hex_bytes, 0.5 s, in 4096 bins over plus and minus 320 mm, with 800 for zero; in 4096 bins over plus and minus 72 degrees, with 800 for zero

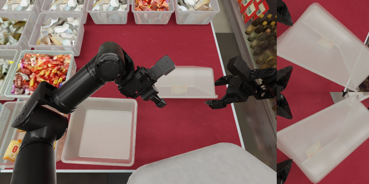R 305 636 280, -41 87 26, 52 0 85, 92. L 85 636 285, 42 87 25, 50 1 -86, 92. Camera 855, 0 91 41, 100 0 0

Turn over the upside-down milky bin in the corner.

9159E984A8017FF80300291A61A84D8008037FF003
